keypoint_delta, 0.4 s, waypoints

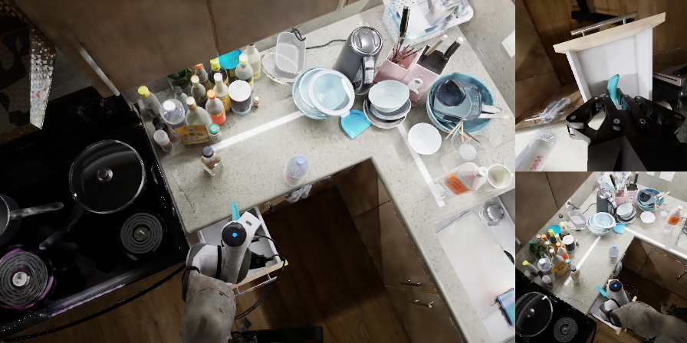R -50 1414 75, 3 100 -1, -99 2 -16, 22. Camera 1464, 1 97 23, 100 -1 0

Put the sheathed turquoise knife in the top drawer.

R483500439473501493515499511
